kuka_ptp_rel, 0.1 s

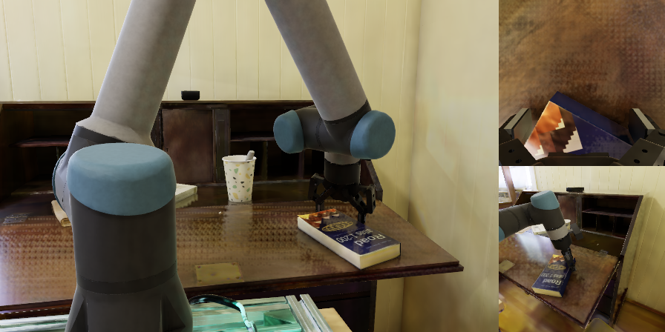R joints -249 -68 125 -158 -78 -27, 359 -421 -4, 26 -11 -96, -64 -76 -9, 85. Camera -480 -62 280, 97 -17 -18, -18 -98 0

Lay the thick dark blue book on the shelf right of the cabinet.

PTP_REL {A1 -0.62, A2 -0.31, A3 0.73, A4 -0.30, A5 0.14, A6 -0.85}
GRIP(85.0)
